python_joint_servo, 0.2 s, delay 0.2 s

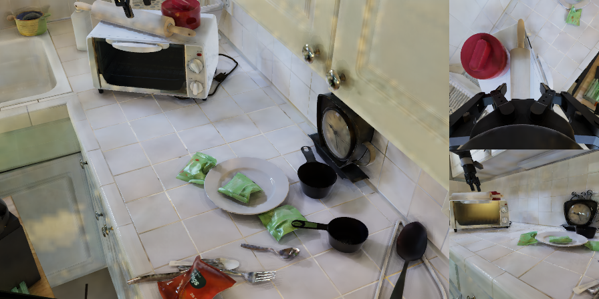R joints -176 -65 74 -104 -102 84, 681 131 274, 10 -20 -98, -98 -18 -7, 78. Camera -287 -983 903, 60 50 -62, 63 -78 -1
arm.servo_j([-3.072, -1.137, 1.288, -1.816, -1.778, 1.461])
arm.gripper.move(0.078)

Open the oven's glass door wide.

arm.servo_j([-3.331, -1.440, 1.825, -2.355, -1.301, 1.112])
